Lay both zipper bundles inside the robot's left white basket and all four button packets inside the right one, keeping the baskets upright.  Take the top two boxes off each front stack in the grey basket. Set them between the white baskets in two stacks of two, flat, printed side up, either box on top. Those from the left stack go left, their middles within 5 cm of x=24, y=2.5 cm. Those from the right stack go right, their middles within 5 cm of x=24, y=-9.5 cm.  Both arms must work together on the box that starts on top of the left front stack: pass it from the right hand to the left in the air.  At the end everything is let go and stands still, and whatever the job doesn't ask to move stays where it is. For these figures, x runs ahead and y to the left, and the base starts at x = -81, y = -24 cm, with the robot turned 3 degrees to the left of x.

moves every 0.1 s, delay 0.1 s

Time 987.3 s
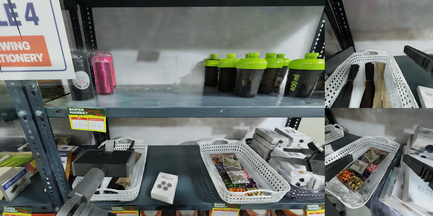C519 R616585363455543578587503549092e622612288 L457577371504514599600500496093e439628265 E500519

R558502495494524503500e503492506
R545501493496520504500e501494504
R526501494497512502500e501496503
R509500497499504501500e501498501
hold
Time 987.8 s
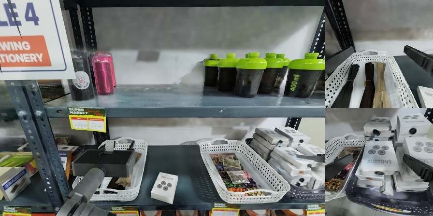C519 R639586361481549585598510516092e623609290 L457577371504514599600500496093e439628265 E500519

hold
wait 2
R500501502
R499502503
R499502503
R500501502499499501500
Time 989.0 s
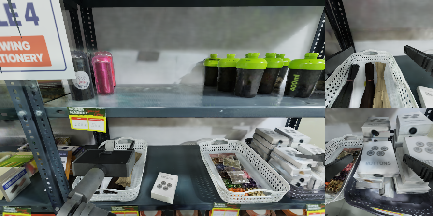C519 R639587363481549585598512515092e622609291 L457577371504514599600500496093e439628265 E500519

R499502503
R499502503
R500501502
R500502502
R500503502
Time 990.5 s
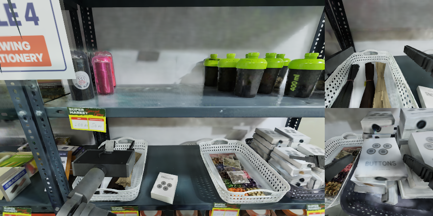C519 R637591365480549585598513516092e619612289 L457577371504514599600500496092e439628265 E500519

R500503502
R500504502500500499500
R500503502500500498500
R500503502
R500502502500500499500
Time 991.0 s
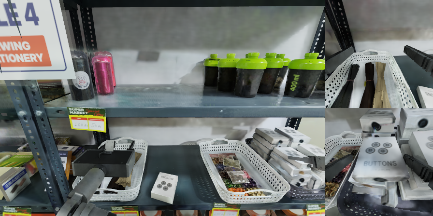C519 R637592366481550585598511516092e618613289 L457577371504514599600500496092e439628265 E500519

R500502502501500497500
R501502502501500496500
R500503502500500497500
R500503502500500497500
R501503502501500497500
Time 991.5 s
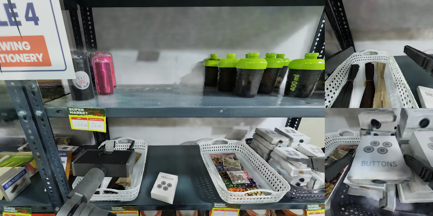C519 R637594367483550585599506516092e618614288 L457577371504514599600500496092e439628265 E500519

R501502502501500498500
R500502502500500498500
R500502502
R500503502500500498500
R500503502
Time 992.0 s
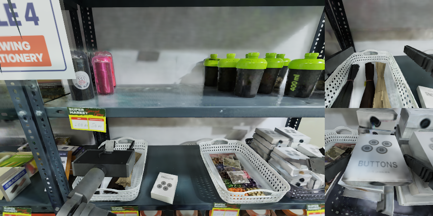C519 R637595369485550585599502516092e617615287 L457577371504514599600500496092e439628265 E500519

R500502502500500498500
hold
hold
hold
hold
R500500500500500500460
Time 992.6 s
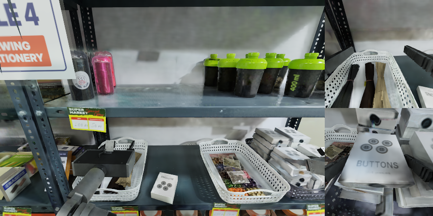C519 R637596369487550585599500516092e616616286 L457577371504514599600500496092e439628265 E500519

R500500500500500500460
R500500500500500500460
R500500500500500500460
R500500500500500500460
R491483496502501500490
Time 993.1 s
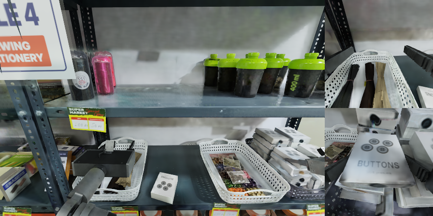C519 R637596369487550586599500516085e616616286 L457577371504514599600500496092e439628265 E500519

R481466491504501500490
R470466490506502500490
R463472490508504501490
R461474489508504501490
R461474489508503501490
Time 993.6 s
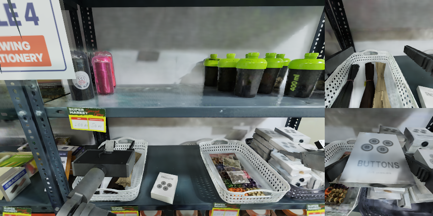C519 R623582364491542590599499511085e610615290 L457577371504514599600500496092e439628265 E500519

R461474489508503501490
R461474489508504501490
R478485494505502501490
R494496499
hold
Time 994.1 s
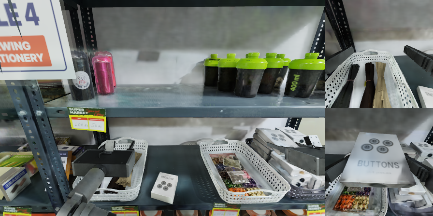C519 R607571359495530595600499506085e599615293 L457577371504514599600500496092e439628265 E500519

hold
R497500501e499500500
R488504505498499502490e495499501
R475509511495497505490e489498504
R461513514492495507490e484497505
R450515516490495508490e479496505
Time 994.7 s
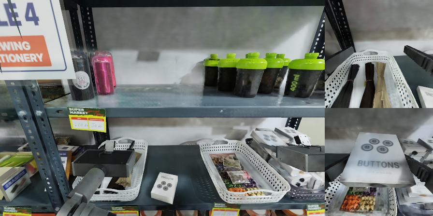C519 R599574363491535593600505508085e595614294 L457577371504514599600500496092e439628265 E500519

R440518516489495508490e474496504
R432521513488496507490e471496503
R426523509487497505490e470494503
R423523505487498502490e468492503
R423523500488499500490e466491502
